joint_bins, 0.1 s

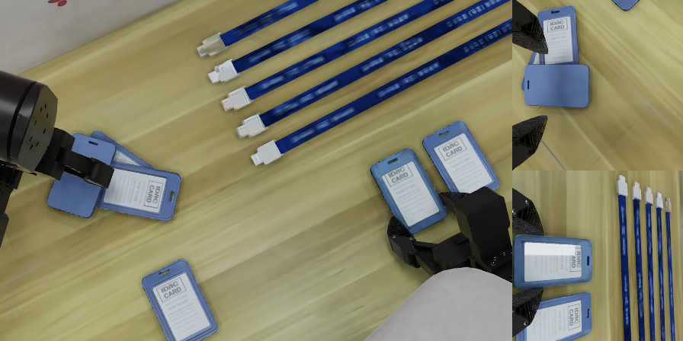R joints 50 -23 6 -133 -27 31 -23, 237 -230 9, 65 0 -76, 0 -100 0, 68. L joints -96 18 -135 -64 -74 -49 11, 483 170 50, -4 -9 -100, 69 72 -9, 81. Camera 192 41 1020, 18 -9 -98, -44 -90 0

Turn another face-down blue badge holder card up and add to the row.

128 128 128 128 128 128 128 162 128 128 128 128 128 128 128 225
